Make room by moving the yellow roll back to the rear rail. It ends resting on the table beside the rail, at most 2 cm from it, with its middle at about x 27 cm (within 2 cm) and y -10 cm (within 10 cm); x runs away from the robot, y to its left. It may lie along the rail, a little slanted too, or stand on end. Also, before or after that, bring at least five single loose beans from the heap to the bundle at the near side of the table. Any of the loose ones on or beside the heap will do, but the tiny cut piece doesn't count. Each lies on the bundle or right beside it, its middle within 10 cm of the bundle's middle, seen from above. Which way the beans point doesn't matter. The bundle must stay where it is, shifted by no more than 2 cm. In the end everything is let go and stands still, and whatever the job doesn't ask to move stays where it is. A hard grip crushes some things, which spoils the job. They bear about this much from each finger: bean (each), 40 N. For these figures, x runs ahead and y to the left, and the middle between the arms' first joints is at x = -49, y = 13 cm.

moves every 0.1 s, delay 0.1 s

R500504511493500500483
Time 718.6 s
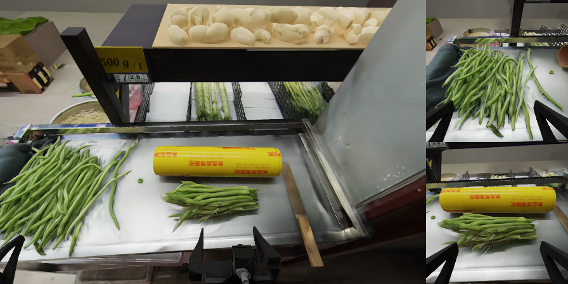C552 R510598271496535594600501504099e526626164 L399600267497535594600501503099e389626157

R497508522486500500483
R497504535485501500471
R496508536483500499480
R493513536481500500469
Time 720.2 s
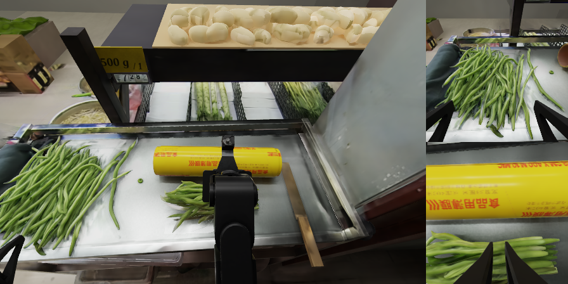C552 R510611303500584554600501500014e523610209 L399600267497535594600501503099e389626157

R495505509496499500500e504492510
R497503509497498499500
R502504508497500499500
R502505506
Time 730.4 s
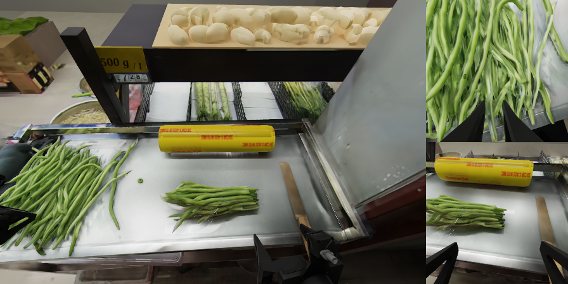C552 R536601271482548586598501520099e550618162 L395616282513587547597499475021e341578198

R503498500 L494500500
R503498500 L494500500
R502499500 L494500500
L495500501
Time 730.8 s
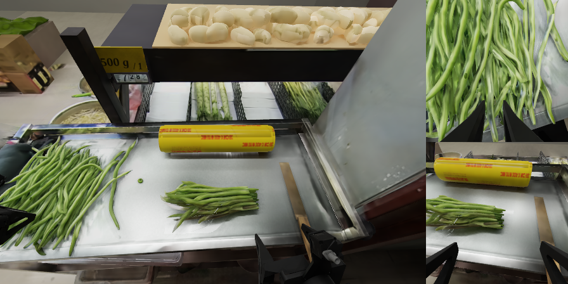C552 R537601271483548586598500520099e550618162 L394616282512587547597500475021e341578198

L497500501
hold
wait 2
L499504499
L499508498
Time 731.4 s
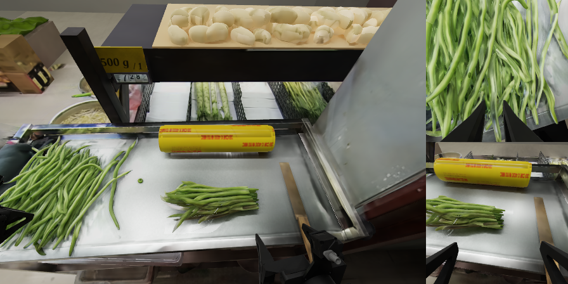C552 R537601271483548586598500520099e550618162 L393616282512587547597500476021e340578198

L499513497
L500516497
L500517496
L501519494
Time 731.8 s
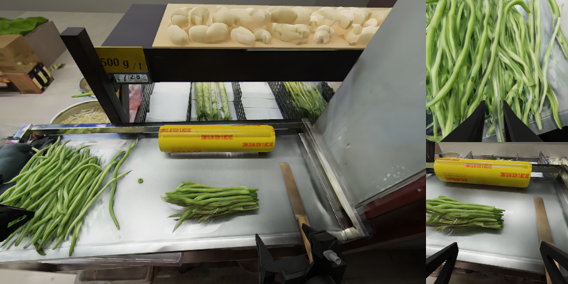C552 R537601271483548586598500520099e550618162 L392618284511586549597501477021e340578198

L503516494
L503513495
L505510496499500499485
L505510495498500499485
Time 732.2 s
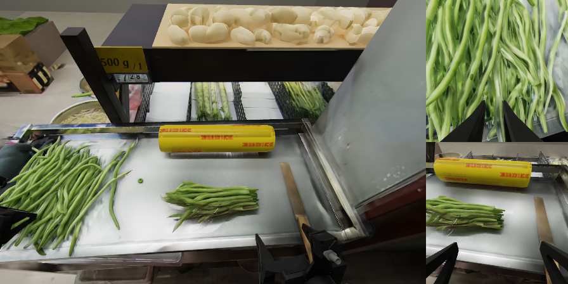C552 R537601271483548586598500520099e550618162 L392620283511586549597501477017e340578198

L505509495498501499495
L504509496
L505509495
L504508495
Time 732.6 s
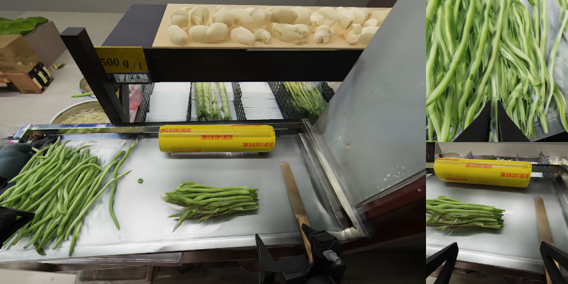C552 R537601271483548586598500520099e550618162 L392620283511586549597501476007e340578197

L503504495
L504500496
L504493497
L504487497
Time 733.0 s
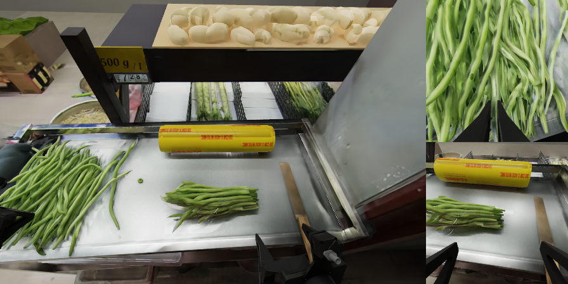C552 R537601271483548586598500520099e550618162 L392620283511587548597500477007e340579197

L504482499
L505477500
L504481501
L502483504504501500500
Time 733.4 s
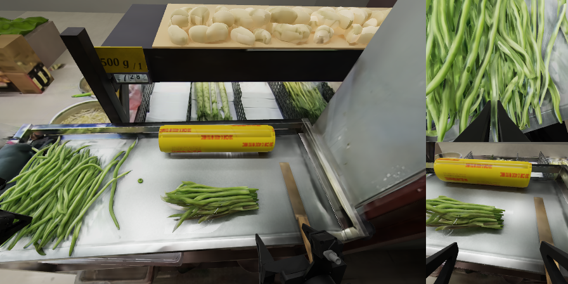C552 R537601271483548586598500520099e550618162 L393619281511589545597499477007e340578198

L500487503
L500488503
L500489503
L500489503
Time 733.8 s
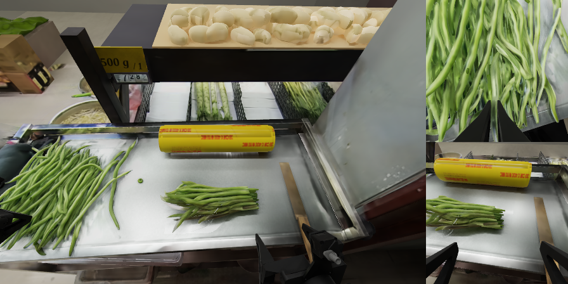C552 R537601271483548586598500520099e550618162 L393618281512588546597499477007e340578198

L499491503
L499494502
L499497501
L500498501
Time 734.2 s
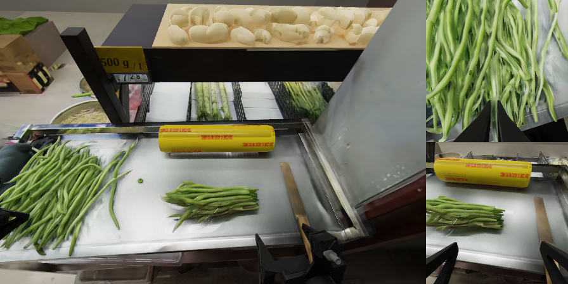C552 R537601271483548586598500520099e550618162 L393616281512587547597500476007e340577198

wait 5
L508494501499501499500
L515488502499502499500
L531488504501505498500
L544496503500508497500
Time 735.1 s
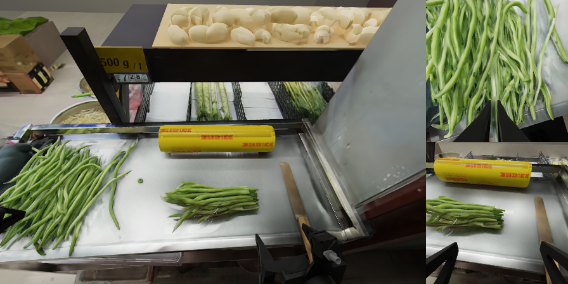C552 R537601271483548586598500520099e550618162 L394611283512587548597500476007e341576200

L543503500498507497500
L541504500498507498500
L540504502499507498500e518500521
L537504502499506498500e516498519
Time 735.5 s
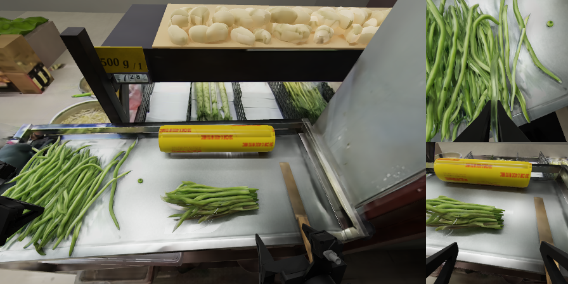C552 R537601271483548586598500520099e550618162 L406610284518587546595497469007e345578205

L538505501497506498500
L540507501497506498500
L537507501497506498500
L539507500497506498500
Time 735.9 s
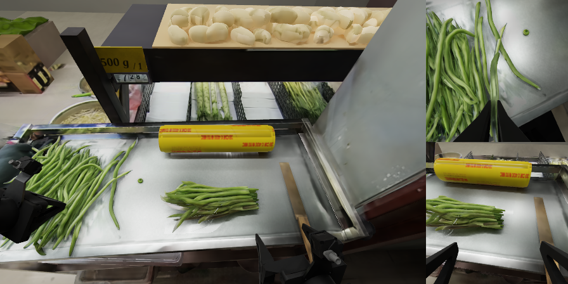C552 R537601271483548586598500520099e550618162 L420608285524586545592494461007e352577212

L539506502497506498500
L536506501497506498500e520498518
L539506500497506498500e522497519
L537506502498506500500
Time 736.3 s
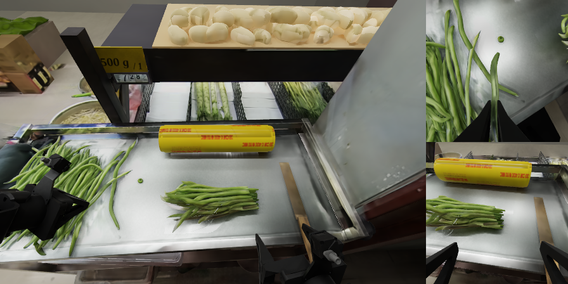C552 R537601271483548586598500520099e550618162 L431608287529587541589492455007e358577218

L535506502498505499500
L540506500498506498500
L540506501497507498500
L535506500497506498500
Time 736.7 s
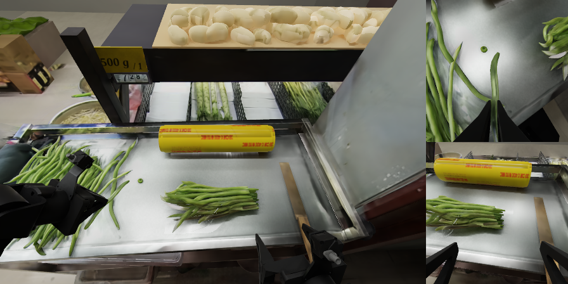C552 R537601271483548586598500520099e550618162 L441608288533586539586490450007e364577223

L537504500498505498500
L539506500497506499500
L536506500498506499500e525495515
L539504500498506498500
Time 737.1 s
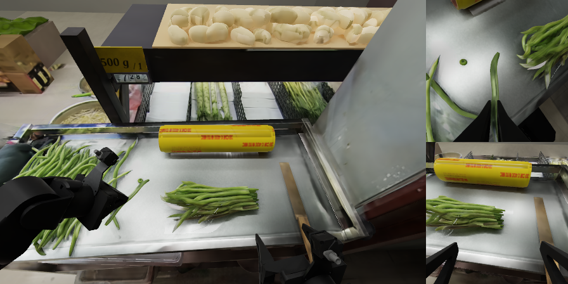C552 R537601271483548586598500520099e550618162 L453608289538585535582486444007e372577227

L537506501498506500500
L535506501498505499500
L539505498497506499500
L539506500497506499500
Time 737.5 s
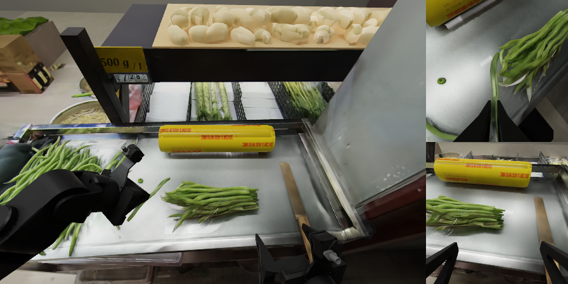C552 R537601271483548586598500520099e550618162 L465607291542585532577484439007e380575232

L534505501498505499500
L537505498498505499500
L539506499498506499500
L535506499497505499500
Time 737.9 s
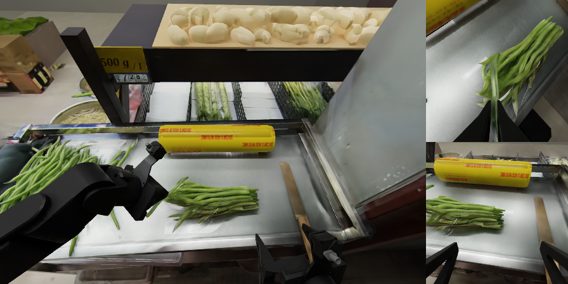C552 R537601271483548586598500520099e550618162 L478607293547584528572482433007e390574236

L537504498497505499500
L538505501498506500500
L533506500498504500500
L536505498498504499500
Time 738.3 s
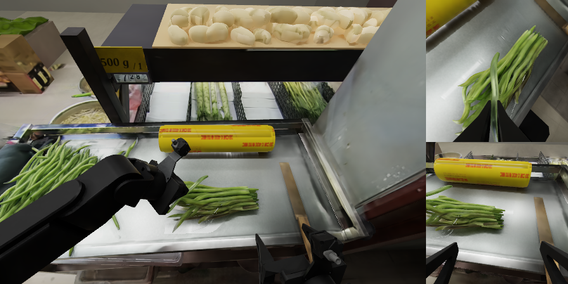C552 R537601271483548586598500520099e550618162 L490606294551583524567480429007e400571238

L534507498498505499500
L532507499498505500500
L523505497498503501500
L518508497498502501500
